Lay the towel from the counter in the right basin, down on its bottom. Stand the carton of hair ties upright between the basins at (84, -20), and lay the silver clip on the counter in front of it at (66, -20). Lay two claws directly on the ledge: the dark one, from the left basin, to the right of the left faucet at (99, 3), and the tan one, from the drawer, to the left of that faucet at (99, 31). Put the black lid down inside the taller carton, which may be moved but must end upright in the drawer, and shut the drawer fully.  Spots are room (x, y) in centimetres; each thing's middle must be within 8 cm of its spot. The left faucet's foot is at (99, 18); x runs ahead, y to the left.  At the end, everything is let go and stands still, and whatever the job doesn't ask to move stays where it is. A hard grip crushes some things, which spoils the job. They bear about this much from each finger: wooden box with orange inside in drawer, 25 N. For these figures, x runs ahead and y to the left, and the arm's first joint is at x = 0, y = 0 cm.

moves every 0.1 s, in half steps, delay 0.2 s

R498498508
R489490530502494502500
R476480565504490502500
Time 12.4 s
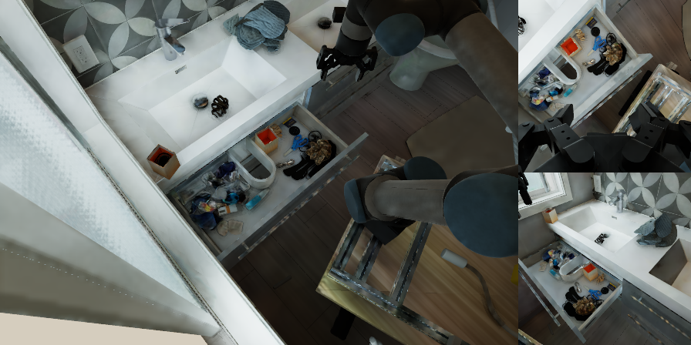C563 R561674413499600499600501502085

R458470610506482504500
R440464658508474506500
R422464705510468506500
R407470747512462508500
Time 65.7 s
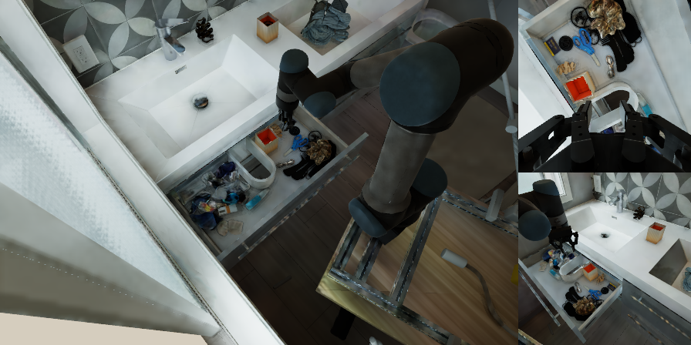C563 R529742422498600501523501403038

R511504482500508498500
R506502490
R502502496
hold
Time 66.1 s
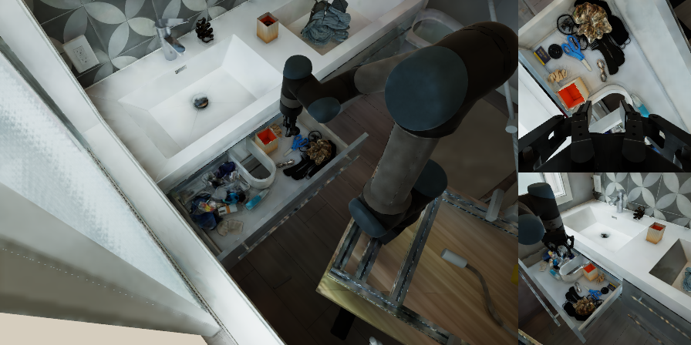C563 R532743417499600500515500401038

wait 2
R498510502
R494534510500502500500
R485574519498506500500
R481620529498510500500
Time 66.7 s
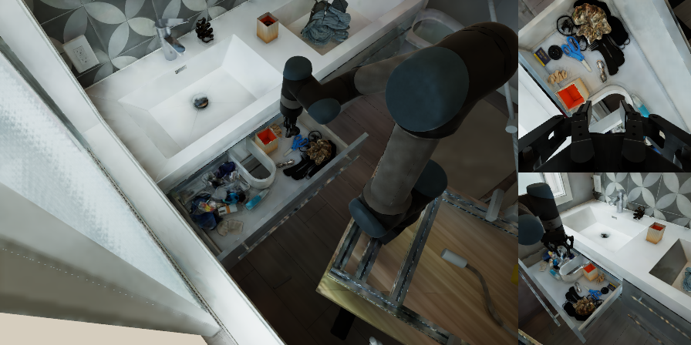C563 R532743417500600501515501401038

R477666533498514500500
R479704531500516500500
R485732521500518500500
R496746508500520500500
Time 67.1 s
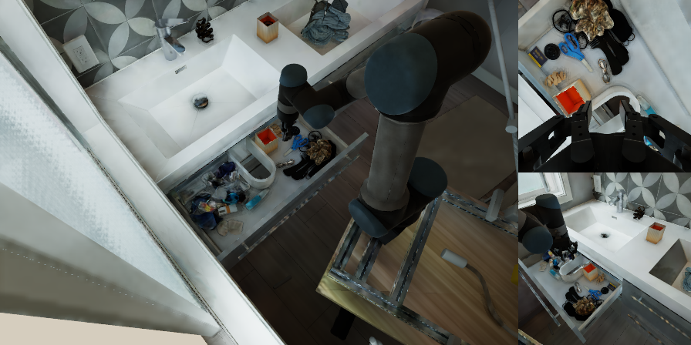C563 R530755420500600500512500401038

R506744492500520500500
R515726479500518500500
R521692471500516500500
R519646473500512500500
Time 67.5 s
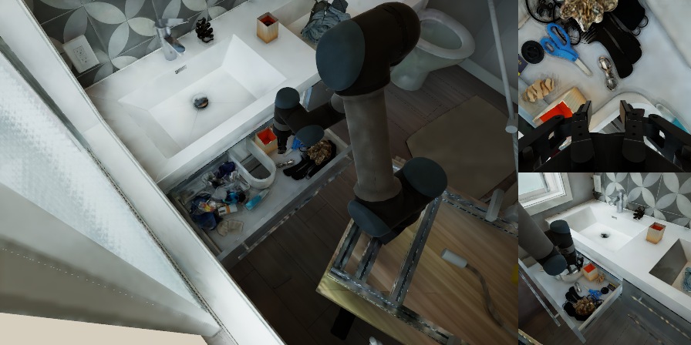C563 R529787421500600500503500400038

R515596479500508500500
R508558488
R504532494
R502516498
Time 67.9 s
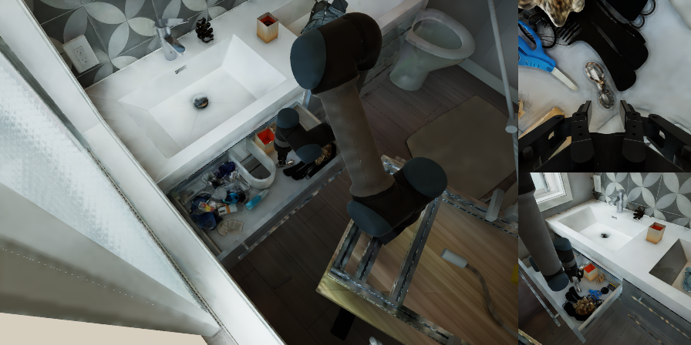C563 R531803418500600500498500400038

R500510500
R500506500
R500504500
hold
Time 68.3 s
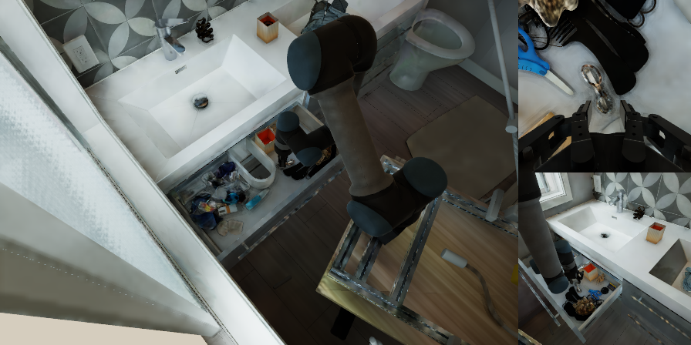C563 R532805418500600500497500400038

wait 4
R500500500
R500502500
R500504498
R498506498
R498508498
R498508498
R498508498
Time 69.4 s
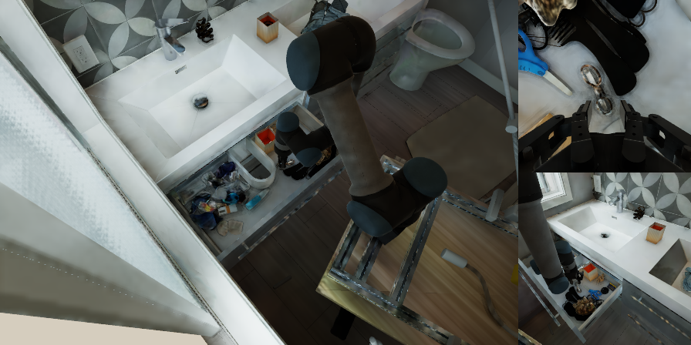C563 R532806418500600500497500400038

R498508498
R498508498
R498508498
R500508498
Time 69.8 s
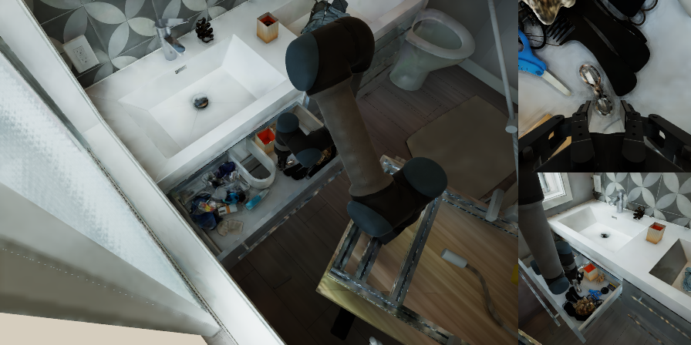C563 R531806418500600500497500400038

R500508498
R500508498
R500508498
R498508500
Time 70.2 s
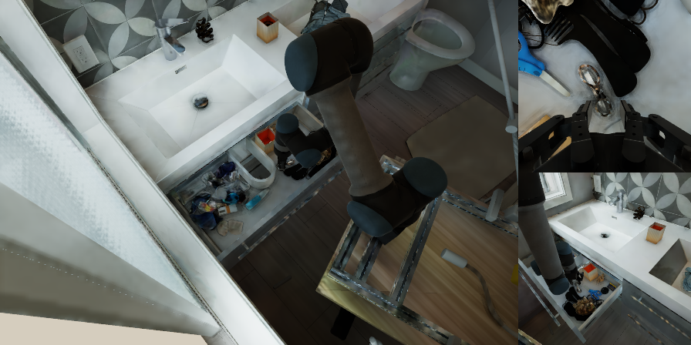C563 R531807417500600500497500400038

R498508500
R498508500
R500506500
R500506500
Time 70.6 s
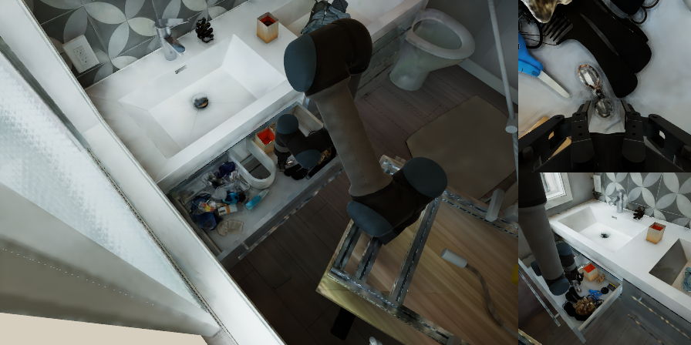C563 R531808417500600500497500400038

R500506498
R500506500
R500506500
R500508500
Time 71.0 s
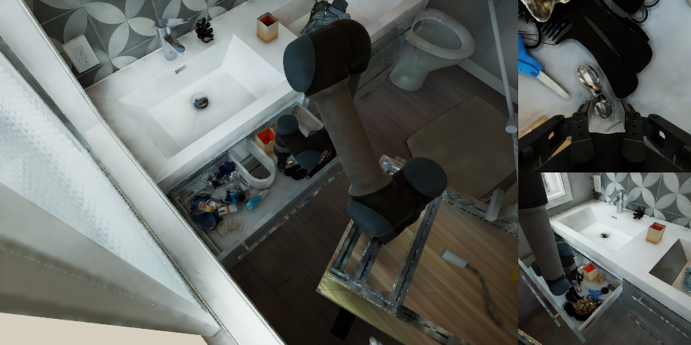C563 R531809417500600500497500400038

R500506500
R500508500
R500508500
R500506500
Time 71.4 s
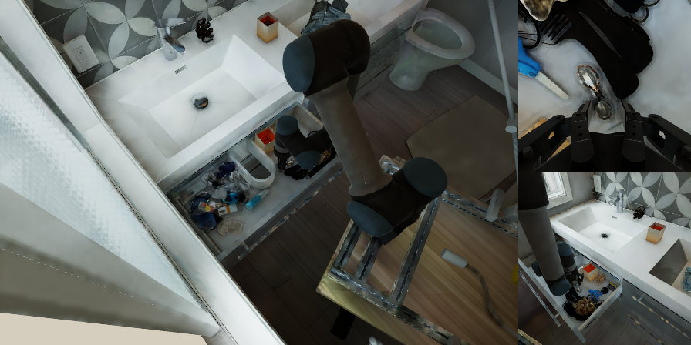C563 R531810417500600500497500400038

R498506500
R500500500
hold
R500498500
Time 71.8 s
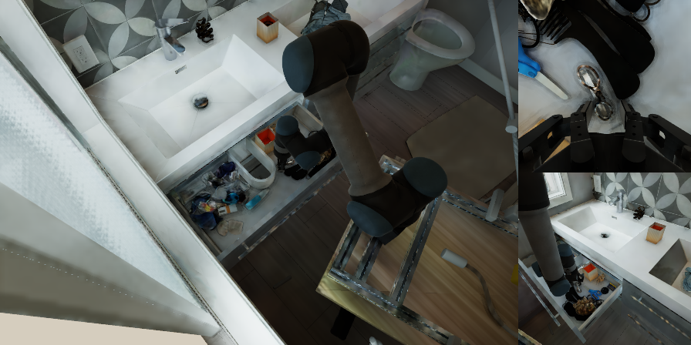C563 R531810418500600500497500400038

R502496498
R502494498
R502492500
R502492500
R502494500
R502492500
R500490500
R500490500500500500475
R500492500500500500475
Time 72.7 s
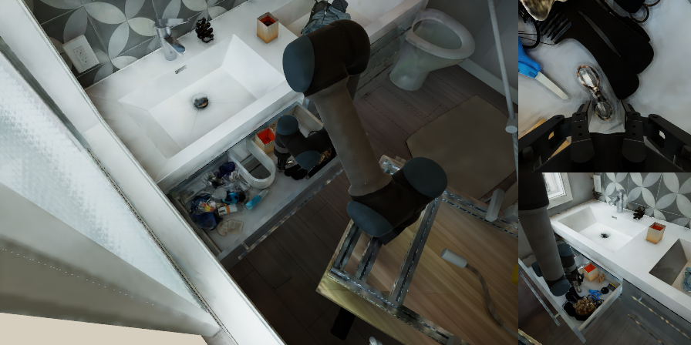C563 R531809418500600500497500400038

R500496500500500500475
hold
R500498500500500500483
R500500500500500500492
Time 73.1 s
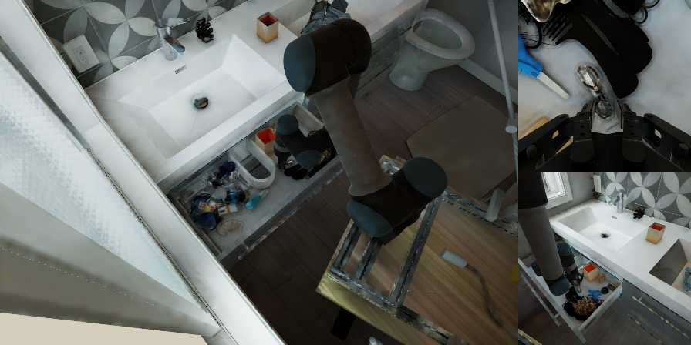C563 R531809418500600500497500400025

R500500500500500500492
R500500500500500500492
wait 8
R502474500
R502448498
R504404500
R506368500
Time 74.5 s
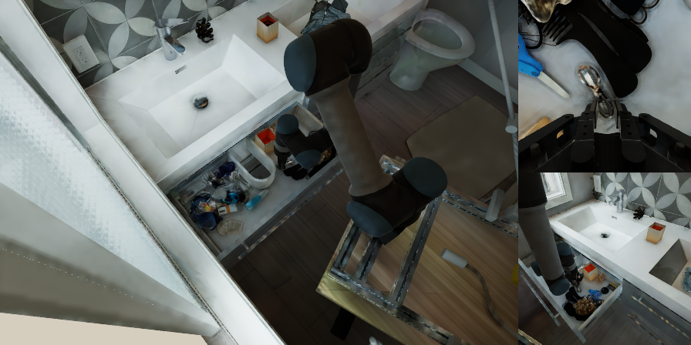C563 R532807417500600500497500400021

R506342506
R508326510
R509318520
R507360516
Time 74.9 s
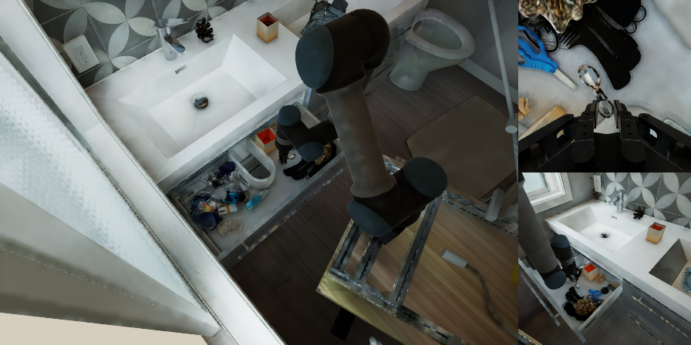C563 R532794418500600500497500400021

R509360522
R509358530
R510346540
R510334552
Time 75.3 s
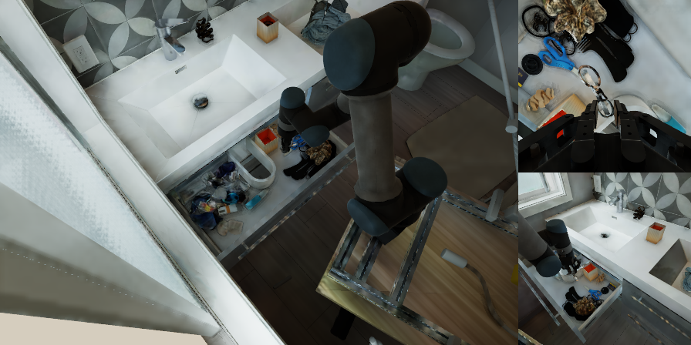C563 R533775420500600500497500400021

R512326560
R508364548
R508364550
R508362554
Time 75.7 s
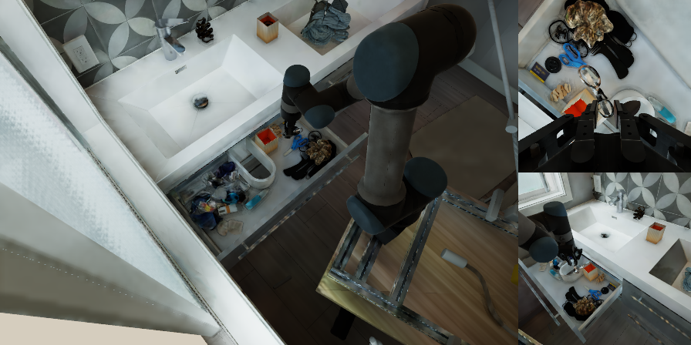C563 R534754426500600500497500400021

R508370552
R506378550
R505410536
R503440524
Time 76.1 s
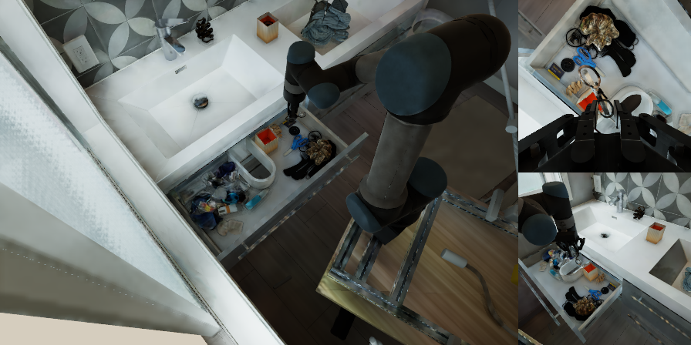C563 R535740431500600500497500400021

R501466514
R500482508
R500490506
R498494504
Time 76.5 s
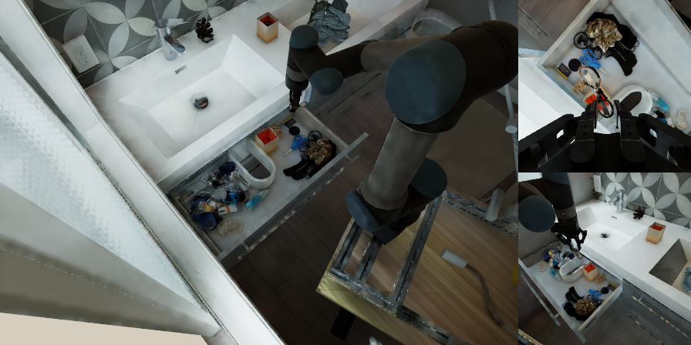C563 R536732435500600500497500400021

R498498504
hold
hold
hold
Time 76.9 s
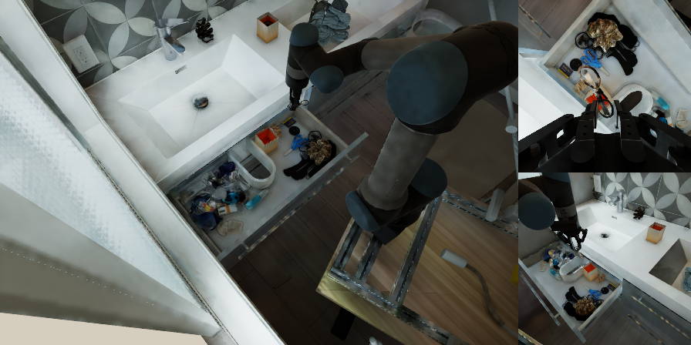C563 R536731435500600500497500400021

hold
hold
R500504498
R500504498
R502502498
R502502498
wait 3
R497500514500498500490
R492498560500492500490
R485500626500482500490
R480502699500474500490
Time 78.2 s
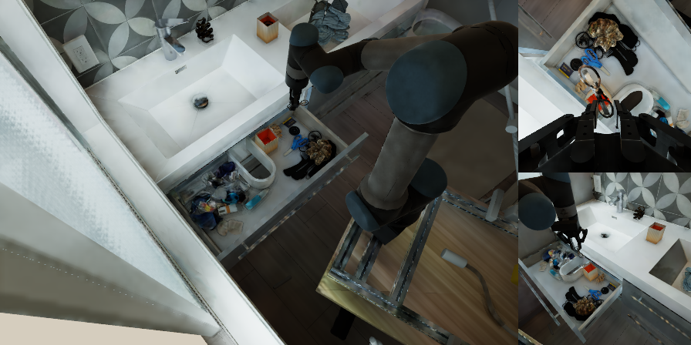C563 R536731436500600500498500400021

R484512766500464500490
R490512724500470500490
R503524750500466500490
R516536759502464500490
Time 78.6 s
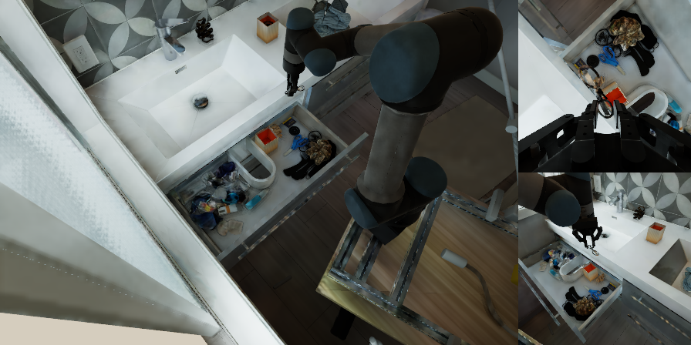C563 R533732455500600500507500400021

R518532707502472500490
R528540711502470500490
R533542691500474500490
R532538659500478500490
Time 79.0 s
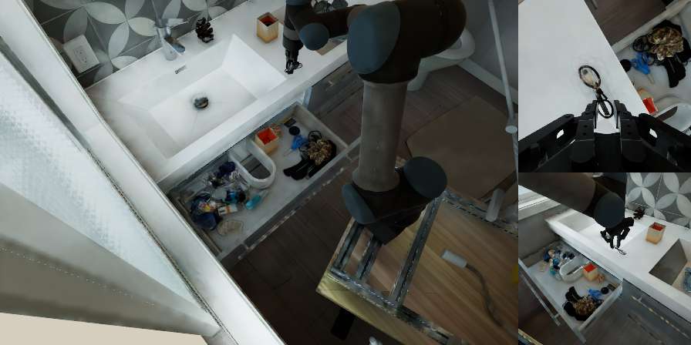C563 R534735484500600500521500402021

R526528615500484500490
R517518573500490500490
R508508540
R505502520
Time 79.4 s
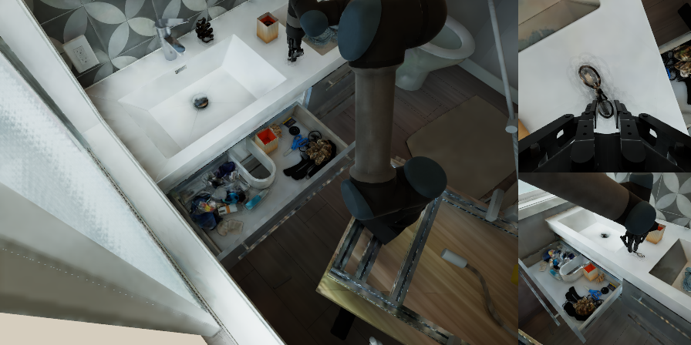C563 R538740503500600500530500405021

R502500512
R502498508
R500498506
hold
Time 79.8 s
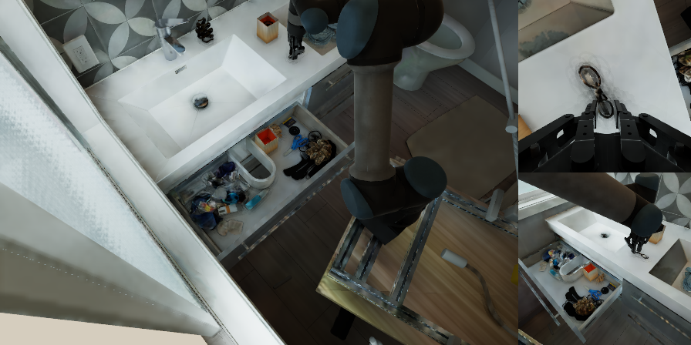C563 R539741506500600500532500405021

hold
hold
hold
hold
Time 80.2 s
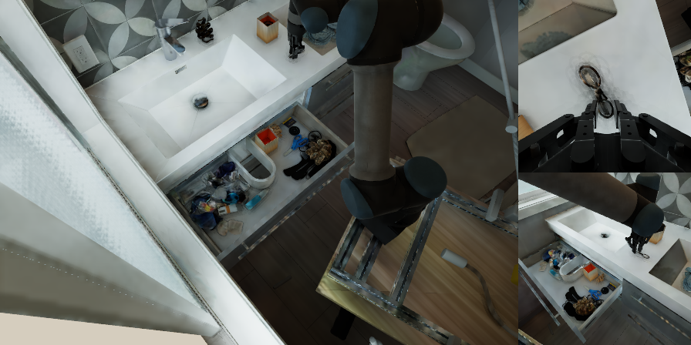C563 R539741507500600500532500405021

R500502498
R500504498
R500506498
R500508498
R500510498
R500512498
R500512498
R500512496
R500512496
R500512496
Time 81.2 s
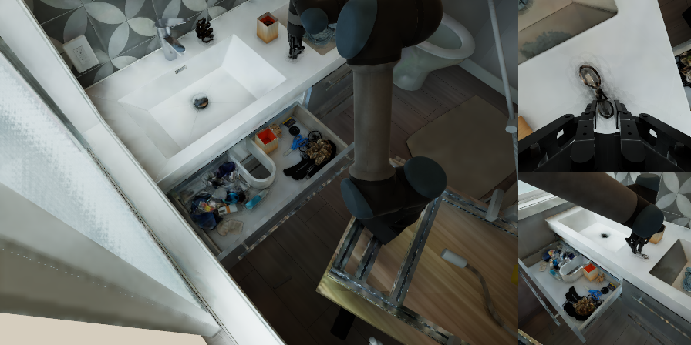C563 R539741507500600500532500405021

R500512496
R500512498
R500512498
R500512498
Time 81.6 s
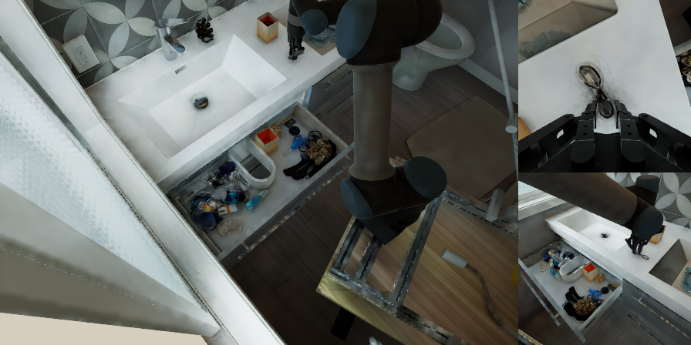C563 R539742507500600500532500405021

R500512498
R500500500
R500500500
R500498498
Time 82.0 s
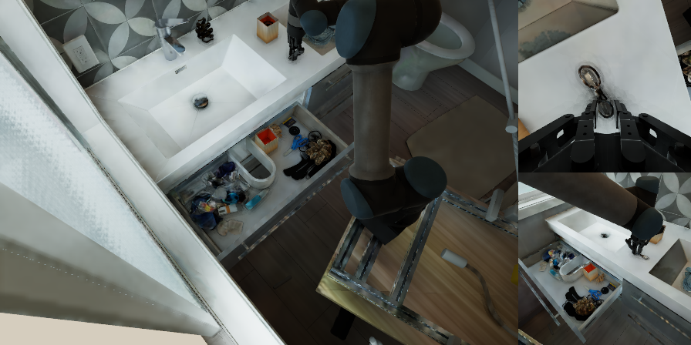C563 R538743507500600500532501405021

hold
R500498500500500500524
R500498500500500500524
R500496500500500500524
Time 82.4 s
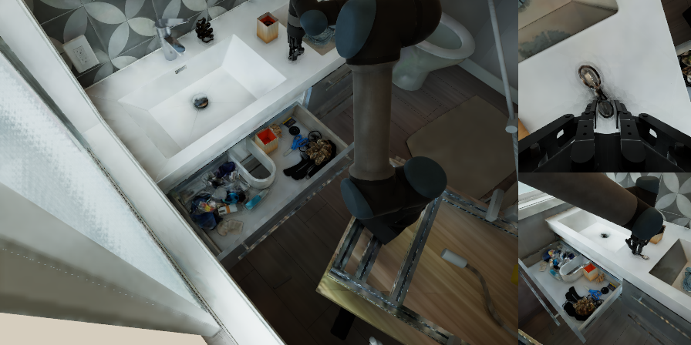C563 R539743507500600500532500405021

R500496500500500500524
R499470486500500500529
R495444472500500500514
R493422462502500500512
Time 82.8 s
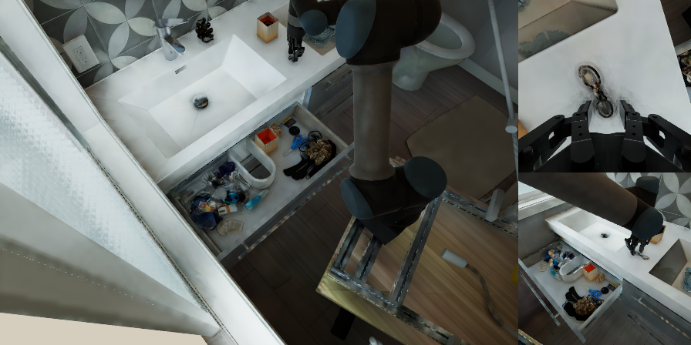C563 R539743507500600500532500405045

R492410452502500500512
R492428460502500500509
R495448472500500500505
R497470482
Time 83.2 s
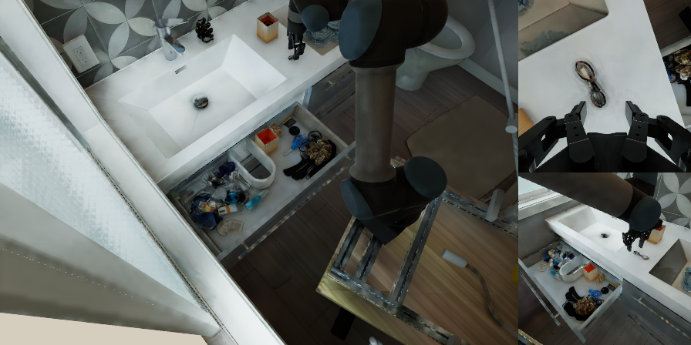C563 R538734503500600500532500405054

R498484490
R498490494
R498494496
R498496496
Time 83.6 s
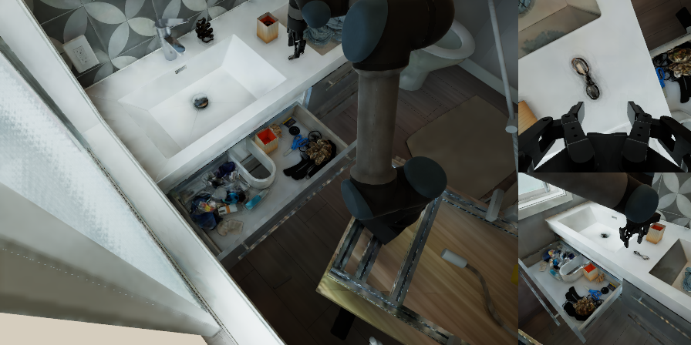C563 R538731501500600500531500405057

hold
hold
hold
hold
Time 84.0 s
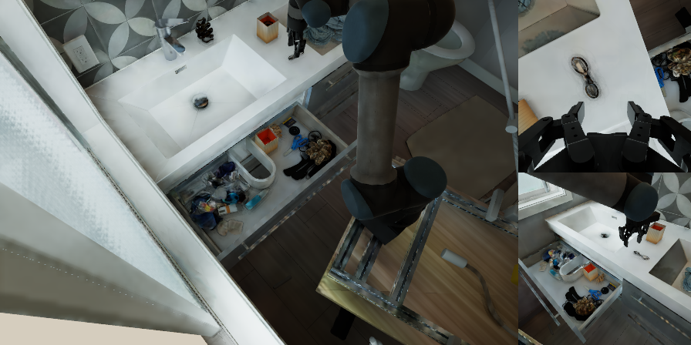C563 R537730501500600500532500405057

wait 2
R504502496502504500500
R517506481502512502500
R534512453502528504500
R553520422502544506500
R572526389502560508500
R585534357502574510500
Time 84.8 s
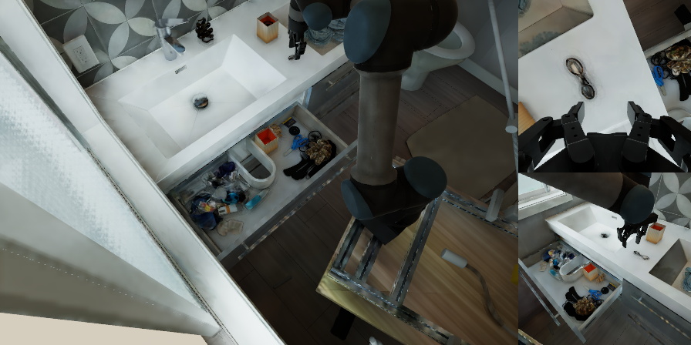C563 R539731498499600501527501404057

R595540329502584512500
R597544310501590514500
R594548297501592514500
R586548297501588514500
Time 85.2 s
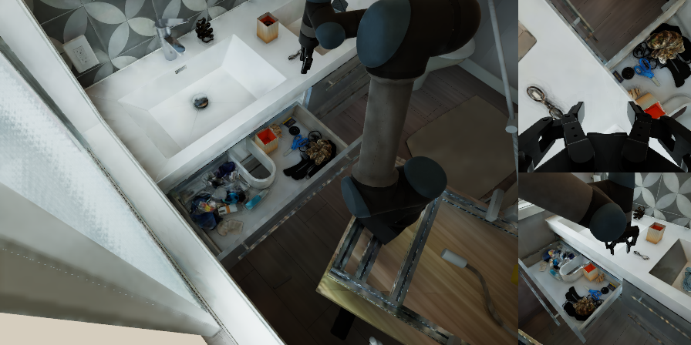C563 R548735482496600502499502400057

R575544309502582512500
R560538334500568512500
R545530374500552508500
R529520417500534506500
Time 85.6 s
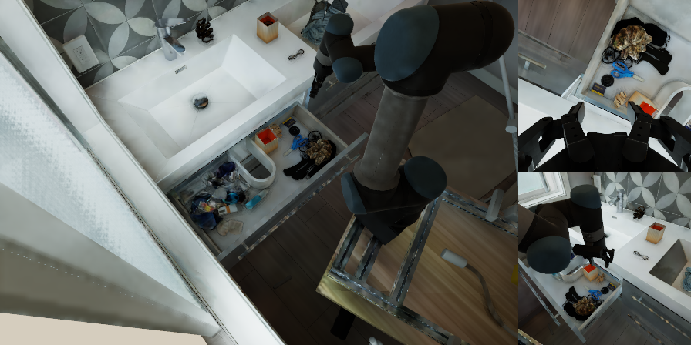C563 R560741456491599506460501409057

R518512453500520504500
R509506476500510502500
R504502490
R502502496
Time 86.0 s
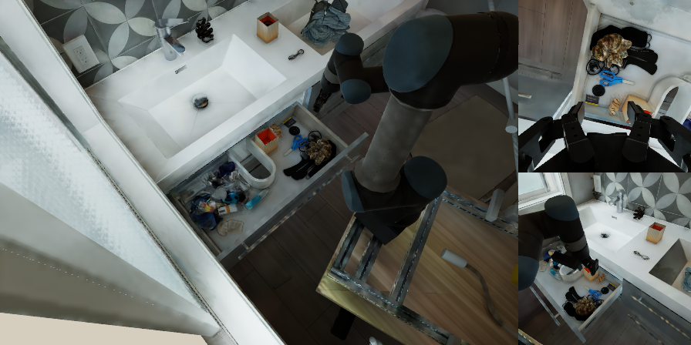C563 R563743446489599507447500415057

hold
hold
hold
hold
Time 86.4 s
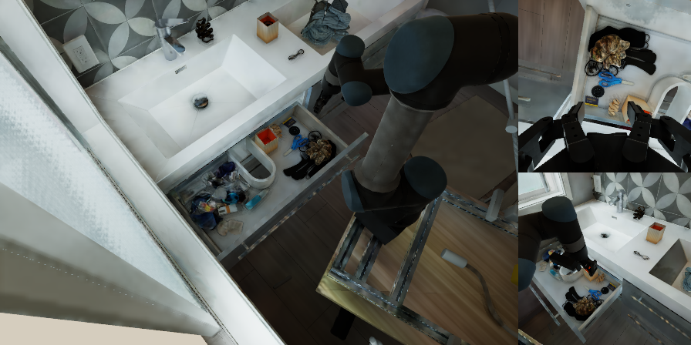C563 R563743445489599507447500415057

R498506506
R491522520
R480548541
R468582565
R455620582
R444658592
R438692592
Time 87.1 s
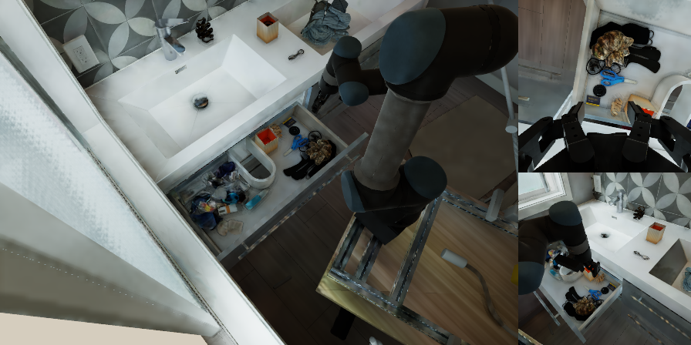C563 R561748449489599507446500416057

R435720582
R435738566
R450688544
R455688526
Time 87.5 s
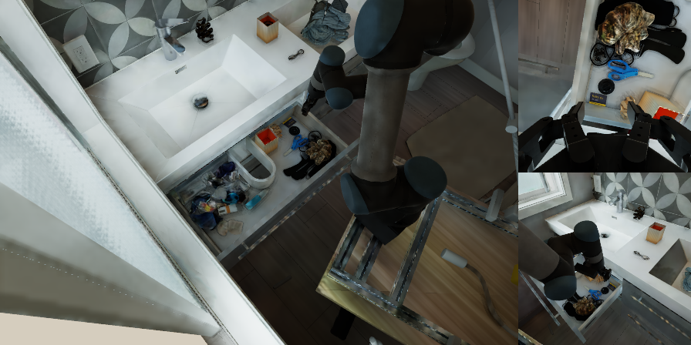C563 R554772461489599507446500416057

R461676513
R466664503
R472636497
R480596495
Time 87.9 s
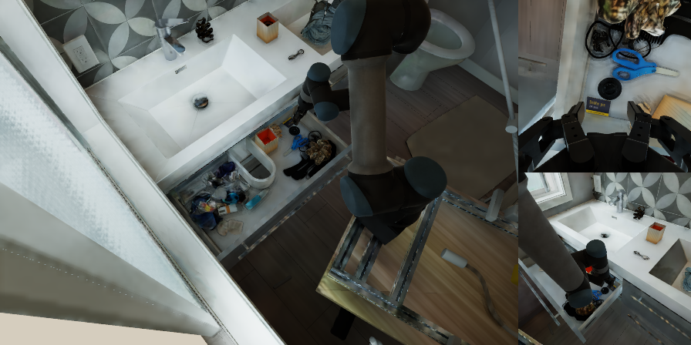C563 R549792465489599507446500416057

R488560496
R492532498
R496518498
R498508500
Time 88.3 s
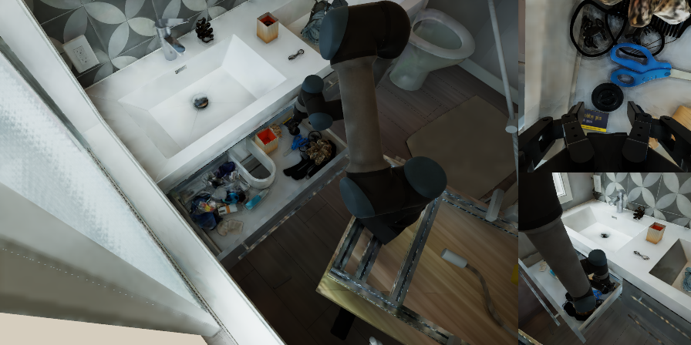C563 R547805464489599507446500416057

hold
hold
R500496500
R500496500
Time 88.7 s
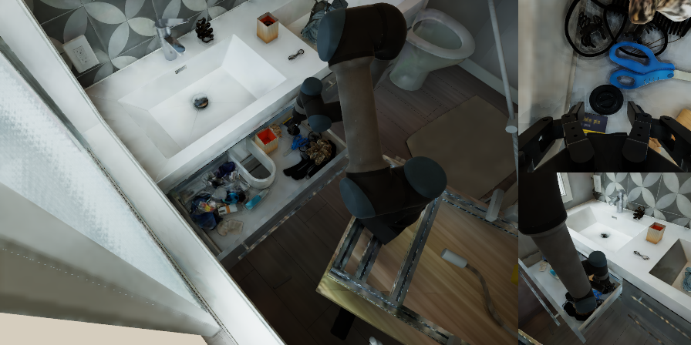C563 R546807464489599507447500415057

R500496500
R500496500
R500494500
R500496500
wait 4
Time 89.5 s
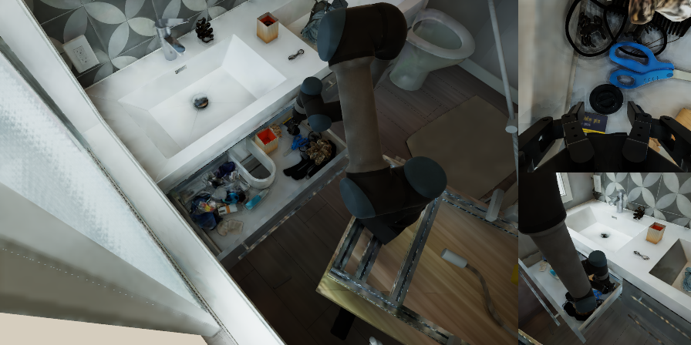C563 R546806464489599507447500415057

hold
R500504500
R500506500
R500508500
R500510500
R500512498
R498512498
R498512498
R498512500
R500512500
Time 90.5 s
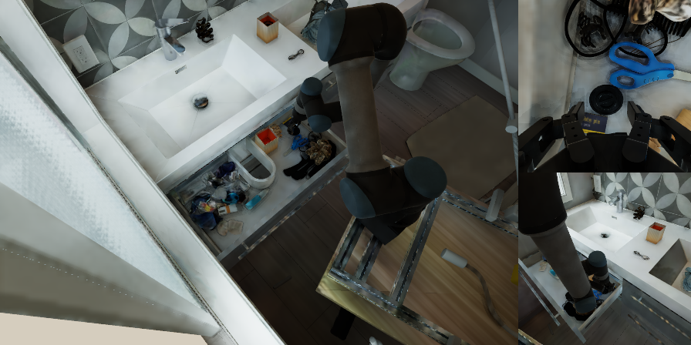C563 R546807464489599507447500415057

R500512500
R500514500
R500512500
R500514500
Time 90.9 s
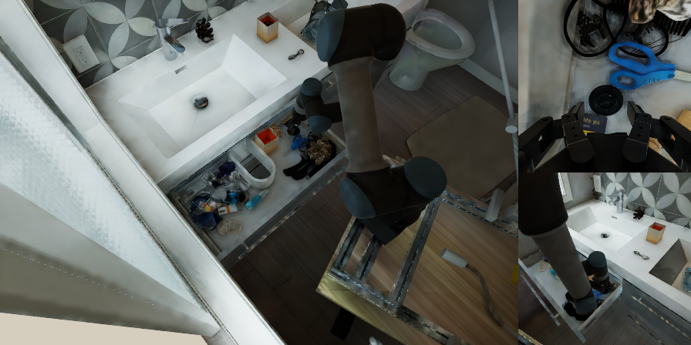C563 R546807464489599507447500415057

R500514500
R500512500
R500514500
R500514500
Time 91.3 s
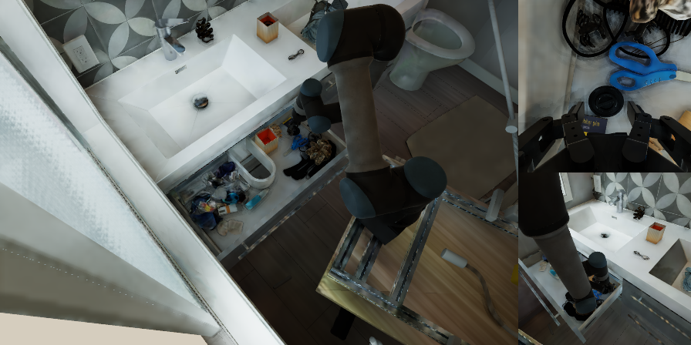C563 R546808464489599507447500415057

R500512500
R500514500
R500514498
R500512498
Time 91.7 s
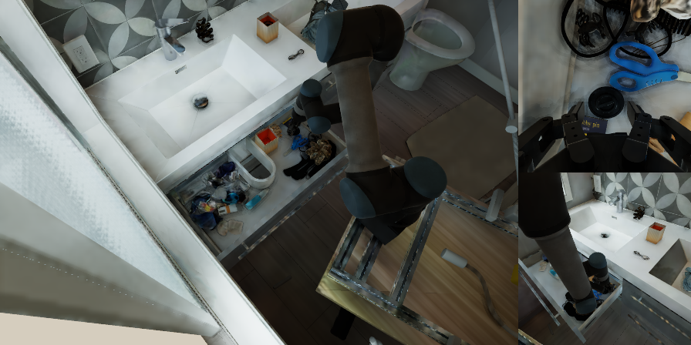C563 R546809464489599507447500415057

R500512498
R500514500
R500512500
R500514500
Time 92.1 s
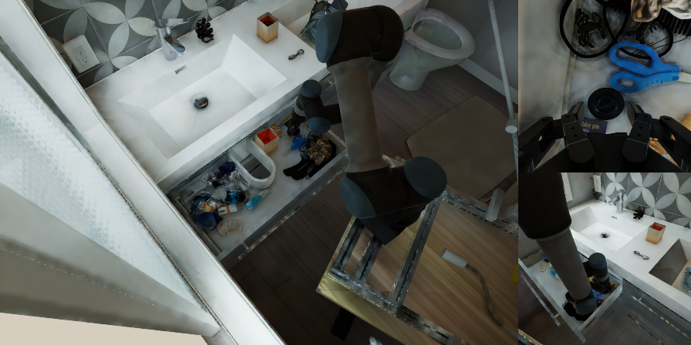C563 R546810464489599507447500415057

R500514500
R500500500
hold
R500498498
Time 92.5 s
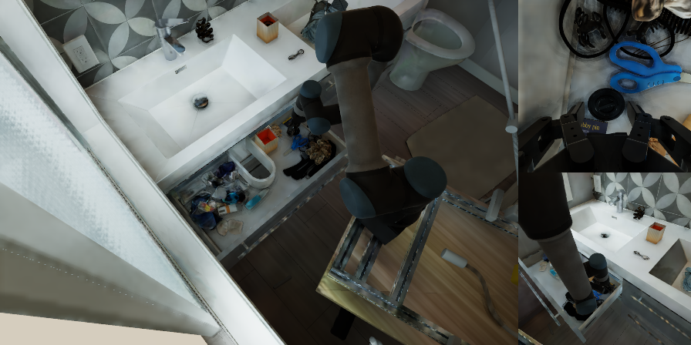C563 R546810464489599507447500415057

R500498498
hold
hold
hold
